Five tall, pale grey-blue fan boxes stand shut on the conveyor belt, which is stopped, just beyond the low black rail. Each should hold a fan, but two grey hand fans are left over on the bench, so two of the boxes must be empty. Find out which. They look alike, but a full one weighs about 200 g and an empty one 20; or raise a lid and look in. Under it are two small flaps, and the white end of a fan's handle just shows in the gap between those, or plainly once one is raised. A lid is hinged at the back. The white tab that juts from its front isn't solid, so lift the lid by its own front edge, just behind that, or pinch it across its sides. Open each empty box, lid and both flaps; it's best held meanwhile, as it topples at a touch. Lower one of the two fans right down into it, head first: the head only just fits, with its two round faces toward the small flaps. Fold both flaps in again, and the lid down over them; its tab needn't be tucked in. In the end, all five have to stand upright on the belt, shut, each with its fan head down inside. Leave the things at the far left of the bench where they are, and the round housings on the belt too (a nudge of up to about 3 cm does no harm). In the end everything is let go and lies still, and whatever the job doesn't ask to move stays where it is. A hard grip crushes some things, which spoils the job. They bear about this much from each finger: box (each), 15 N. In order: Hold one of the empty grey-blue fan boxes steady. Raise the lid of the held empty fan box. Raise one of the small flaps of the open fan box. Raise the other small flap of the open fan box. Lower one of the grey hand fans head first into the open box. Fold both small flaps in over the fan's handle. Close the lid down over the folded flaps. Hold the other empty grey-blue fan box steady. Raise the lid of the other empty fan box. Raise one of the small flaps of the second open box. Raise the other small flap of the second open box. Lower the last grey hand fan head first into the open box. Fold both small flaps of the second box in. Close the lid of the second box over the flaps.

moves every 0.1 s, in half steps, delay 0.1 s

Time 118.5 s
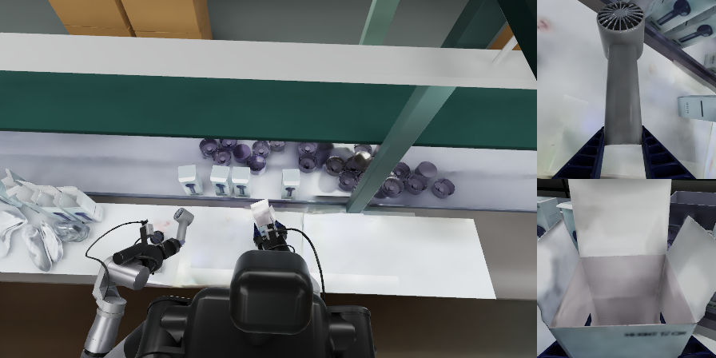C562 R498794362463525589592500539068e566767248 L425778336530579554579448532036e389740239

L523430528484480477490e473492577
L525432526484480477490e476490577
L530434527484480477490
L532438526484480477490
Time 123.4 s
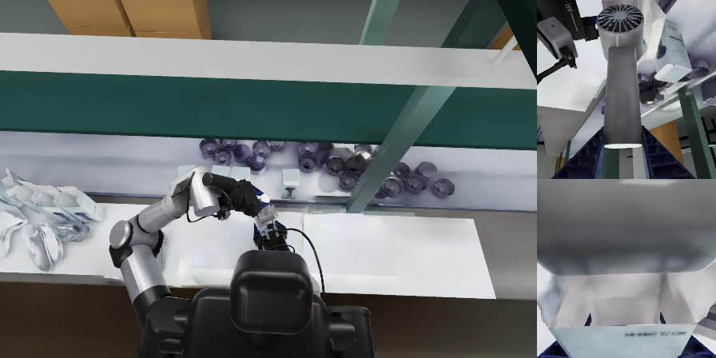C562 R498794362463526589592500539068e566767248 L503738359554581523461500592035e410715319

hold
hold
hold
L500512503
L500526503
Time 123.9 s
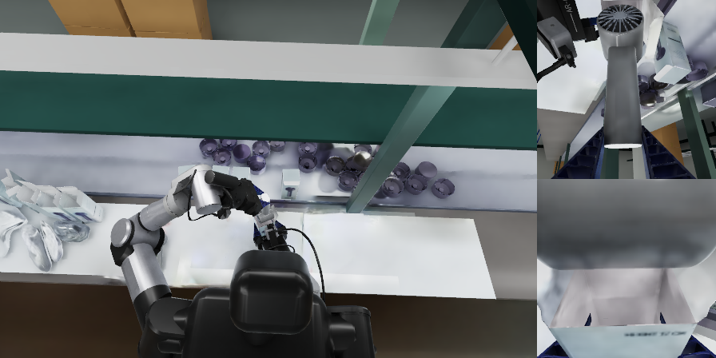C562 R498794362463525589592500539068e566767248 L503738359553581523461500592035e410715320

L498538501
L500538497
L500540497
L502540499
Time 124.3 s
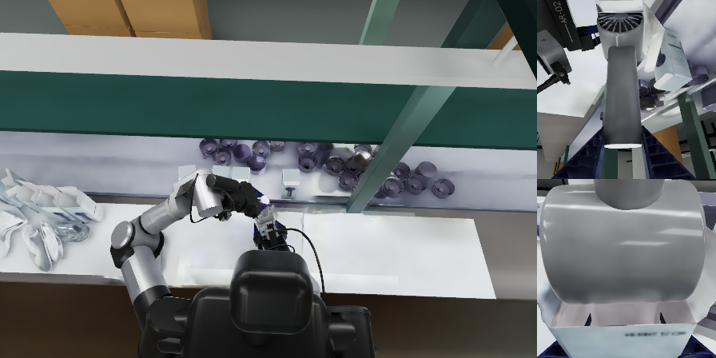C562 R498794362463525589592500539068e566767248 L503746359553581523461500592035e409719318

L502542499
L499544498
L496560498
L495578497
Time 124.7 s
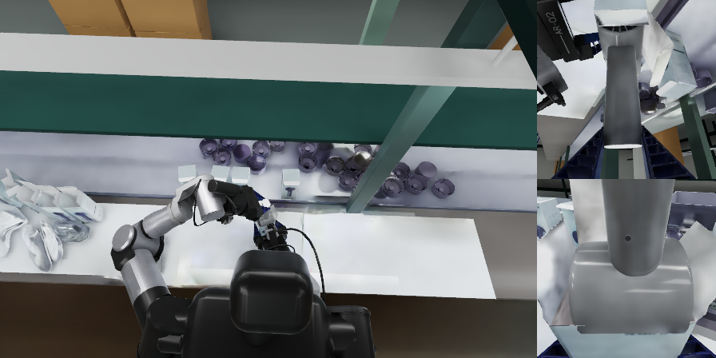C562 R498794362463525589592500538068e566767248 L503755360554581523461500592035e409724316

L499554498
L497554497e503536485
L500560500
L497552500
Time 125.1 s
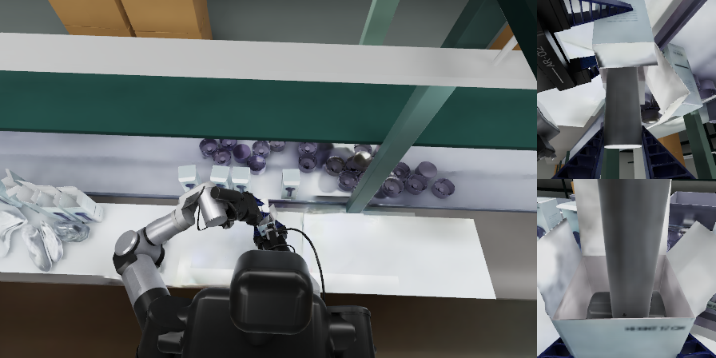C562 R498794362463525589592500538068e566767248 L503767359554581523461500592035e408730313

L497542500
L497540500
L497538500
L500528500
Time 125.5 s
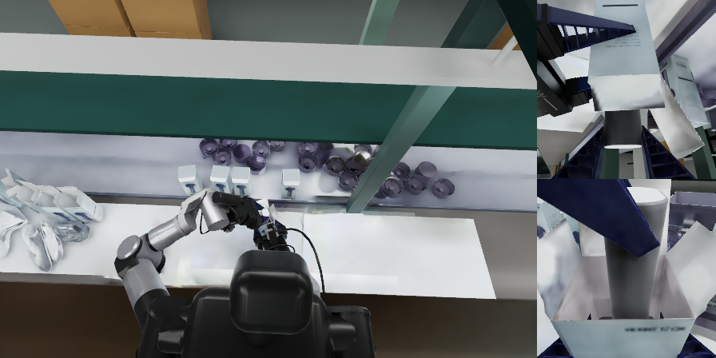C562 R498794362463525589592500538068e566767248 L503774359554581523461500592036e408734310

L500522500
L498518501
L498516501
L498514501
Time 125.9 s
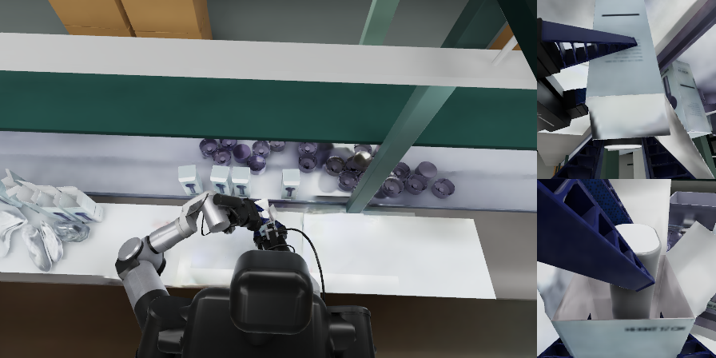C562 R498794362463525589592500539068e566767248 L503778359553581523461500592035e408736309

L498514501
L498512501
L498512501
L500510500
